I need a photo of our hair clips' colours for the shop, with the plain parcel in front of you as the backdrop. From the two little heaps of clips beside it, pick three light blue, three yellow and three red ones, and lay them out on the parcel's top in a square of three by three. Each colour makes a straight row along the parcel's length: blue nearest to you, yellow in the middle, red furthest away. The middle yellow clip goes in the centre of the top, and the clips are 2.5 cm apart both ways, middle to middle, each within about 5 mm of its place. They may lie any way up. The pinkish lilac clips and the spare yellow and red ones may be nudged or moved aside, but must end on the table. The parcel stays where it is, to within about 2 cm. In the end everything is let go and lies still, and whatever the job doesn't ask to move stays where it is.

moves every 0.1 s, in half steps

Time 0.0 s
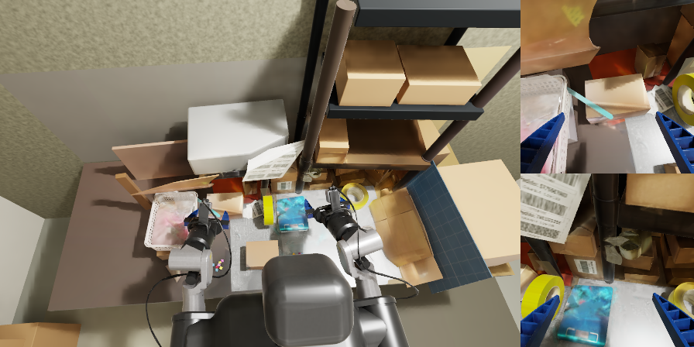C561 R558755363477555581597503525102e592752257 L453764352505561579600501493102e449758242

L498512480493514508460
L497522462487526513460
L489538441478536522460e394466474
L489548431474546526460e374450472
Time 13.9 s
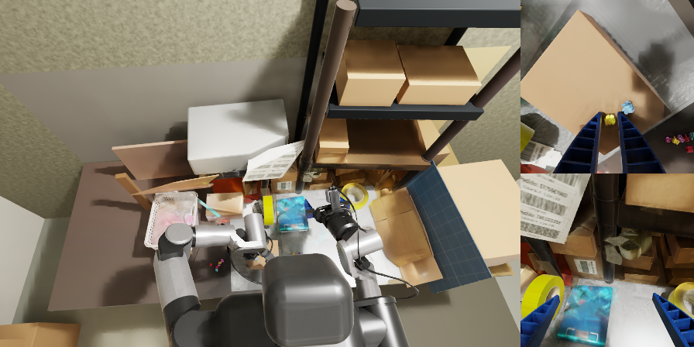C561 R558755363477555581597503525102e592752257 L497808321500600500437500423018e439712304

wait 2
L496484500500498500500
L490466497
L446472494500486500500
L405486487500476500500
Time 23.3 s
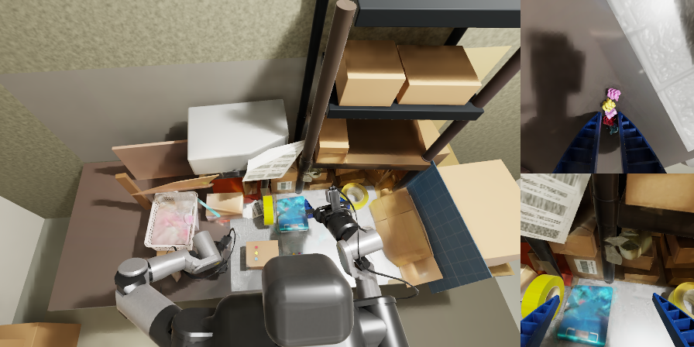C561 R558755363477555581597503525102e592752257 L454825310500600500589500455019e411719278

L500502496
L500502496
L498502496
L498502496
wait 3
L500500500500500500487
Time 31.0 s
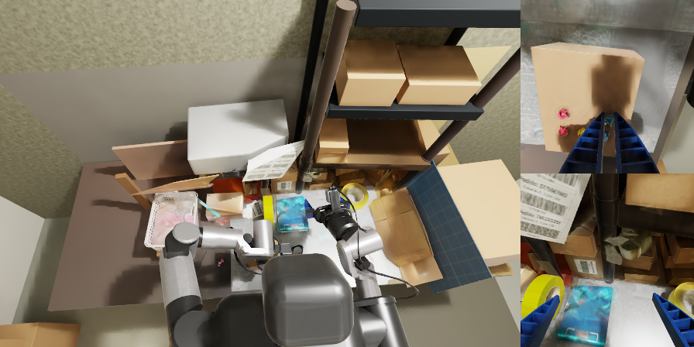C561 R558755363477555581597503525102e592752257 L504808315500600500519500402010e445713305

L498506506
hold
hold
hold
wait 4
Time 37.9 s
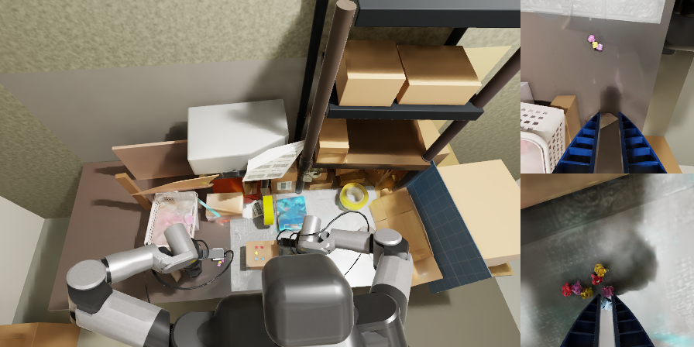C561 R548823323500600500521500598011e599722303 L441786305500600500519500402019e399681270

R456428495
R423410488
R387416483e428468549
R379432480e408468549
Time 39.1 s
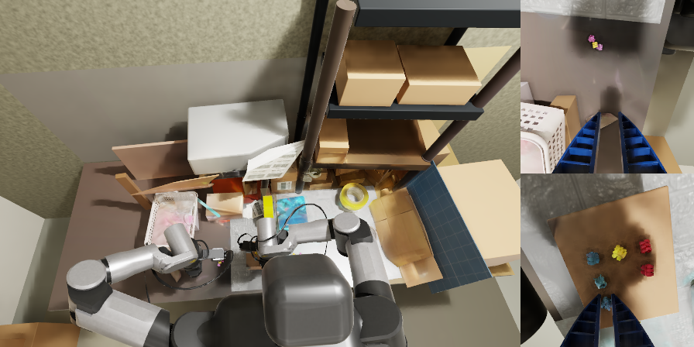C561 R510808315500600500521500598011e569715314 L441786305500600500519500402019e399681270

hold
hold
R498502500500500500514
R498500500500500500508
hold
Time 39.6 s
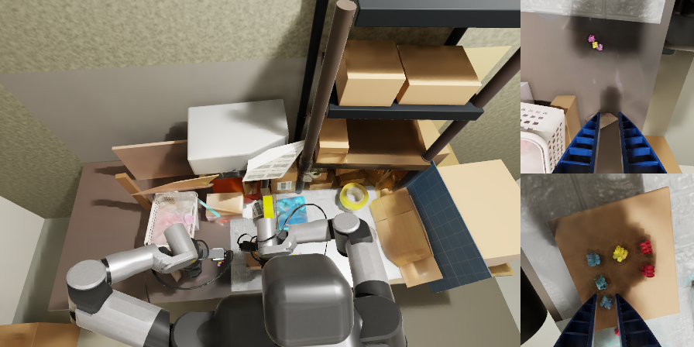C561 R510808315500600500521500598020e569715314 L441786305500600500519500402019e399681270

hold
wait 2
R504484502
R510468503
R555472514500504500500
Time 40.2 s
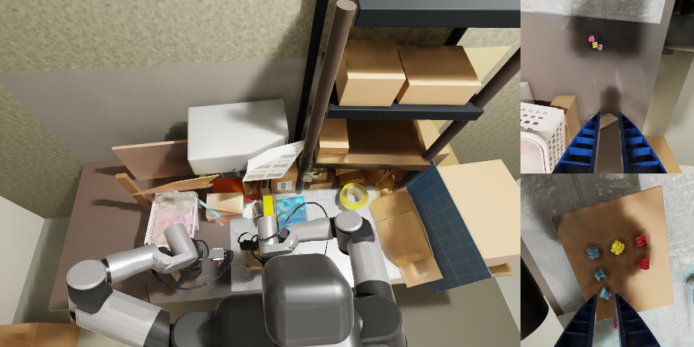C561 R512804316500600500521500598019e572713314 L441786305500600500519500402019e399681270

R597484522500510500500e585454513
R615516523500512498500e592462503
R610536527502510498500
R595566517498512498500
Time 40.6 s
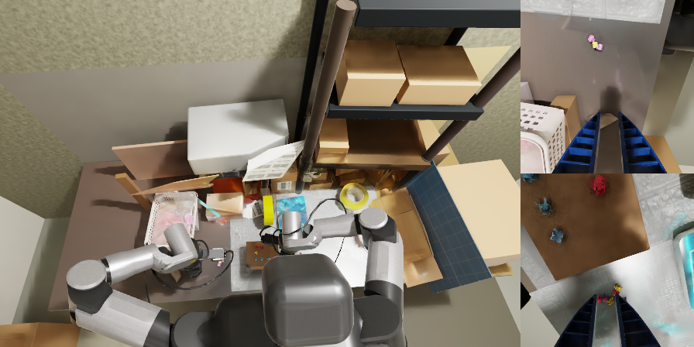C561 R532808321499600501529499596019e588708314 L441786305500600500519500402019e399681270

R581586510498512498500
R550576504498508498500
R524558498
R502536498
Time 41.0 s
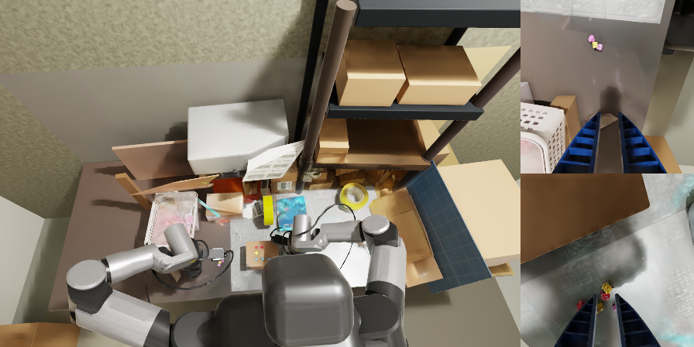C561 R540822323500600500533500594019e592714311 L441786305500600500519500402019e399681270

R502524494
R502516498
R502514498
R502508498
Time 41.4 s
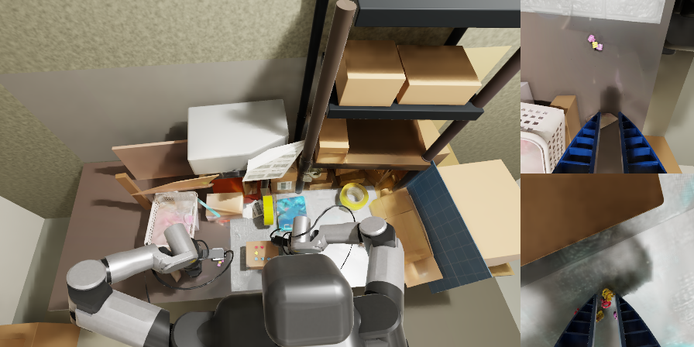C561 R540825323500600500533500594019e591716310 L441786305500600500519500402019e399681270

R502504496
R502502498
hold
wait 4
R500502500500500500486
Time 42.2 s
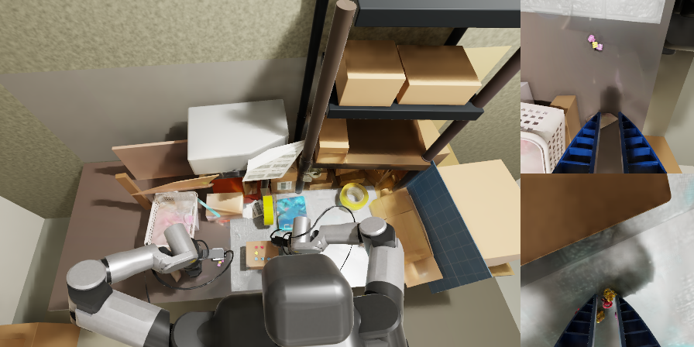C561 R541825322500600500533500594015e591716310 L441786305500600500519500402019e399681270

R500500500500500500487
R500500500500500500495
hold
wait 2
R498478500
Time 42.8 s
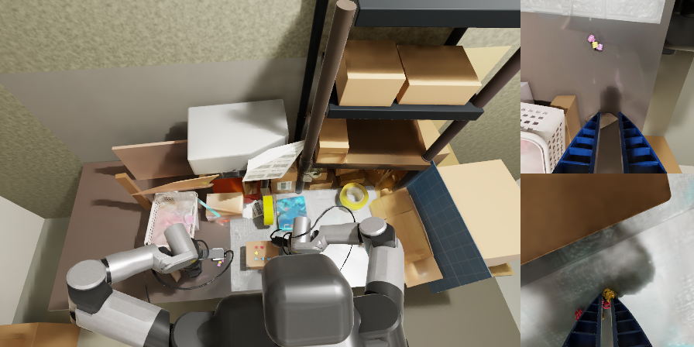C561 R541825322500600500533500594009e591715310 L441786305500600500519500402019e399681270

R498456500
R471424510
R449404514
R416414522
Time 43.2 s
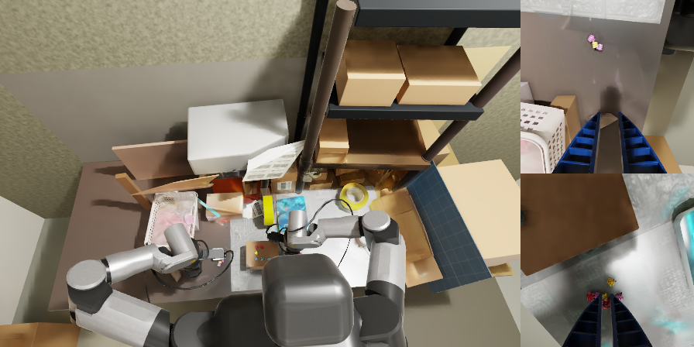C561 R534810323501600499534501594009e588709314 L441786305500600500519500402019e399681270

R400434520
R388460523
R384480527
R416508518
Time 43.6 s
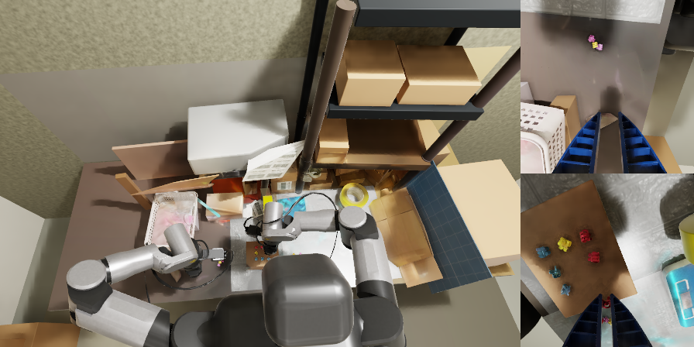C561 R513803327500600500533500594009e571708316 L441786305500600500519500402019e399681270

R453526510
R484526505e472500498
R496520500e488494501
R502508504
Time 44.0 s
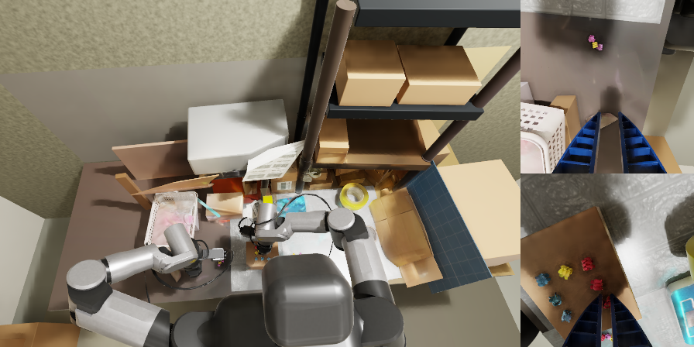C561 R509808328500600500533500594009e564709316 L441786305500600500519500402019e399681270

hold
hold
hold
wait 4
R500500500500500500510
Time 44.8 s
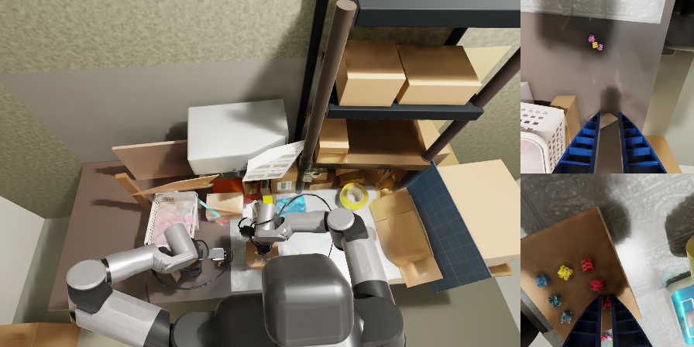C561 R509808328500600500533500594010e564709316 L441786305500600500519500402019e399681270

R500500500500500500510
R500500500500500500507
hold
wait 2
R502482500
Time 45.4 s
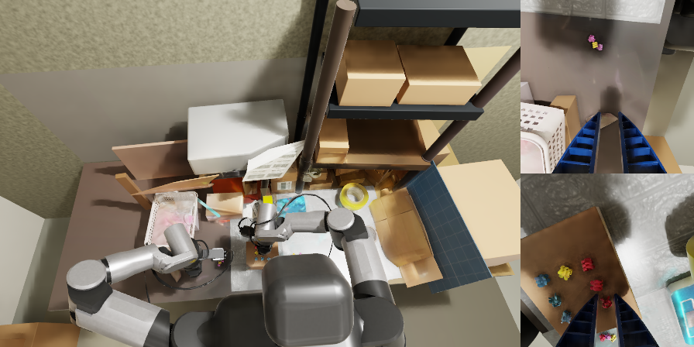C561 R509808328500600500533500594017e565709316 L442786305500600500519500402019e399681270

R506464500
R550468496502494500500
R593480489500490500500
R612516485498490500500
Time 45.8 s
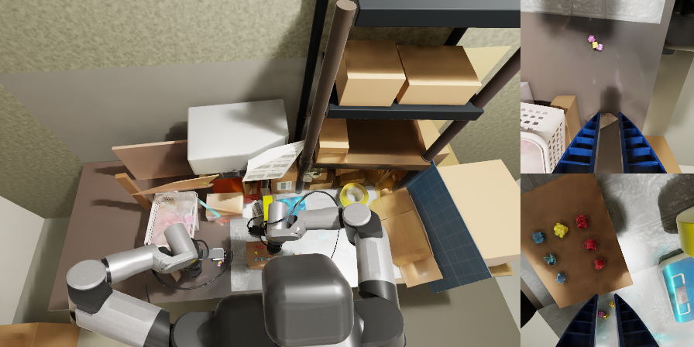C561 R520803327500600500529500596017e576705317 L442786305500600500519500402019e399681270

R606542484500488500500
R592572479498488500500
R574590482498490500500
R545578485
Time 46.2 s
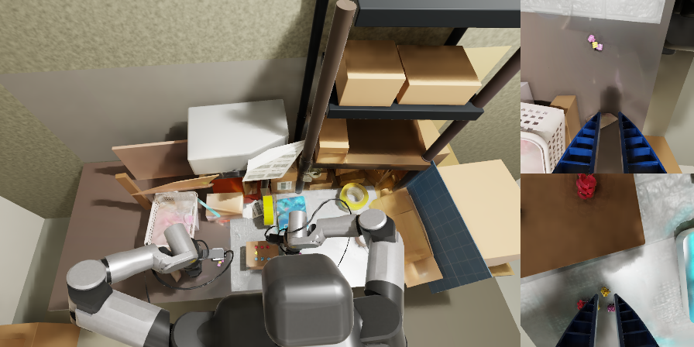C561 R537817325499600500521500598017e588709314 L442786305500600500519500402019e399681270

R523558492
R504536496
R504522496
R500516498
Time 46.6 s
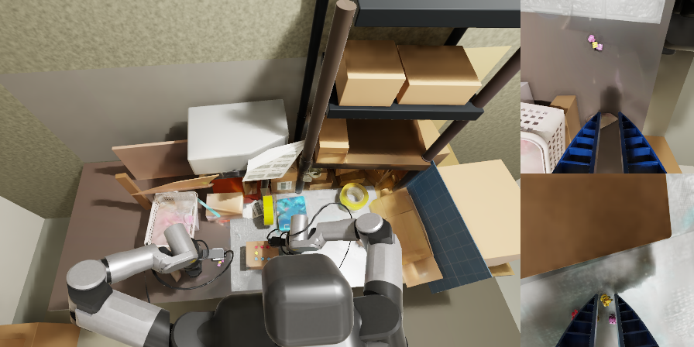C561 R538824324499600500522500598017e588713312 L442786305500600500519500402019e399681270

R500514498
R502510498
R502504498
hold
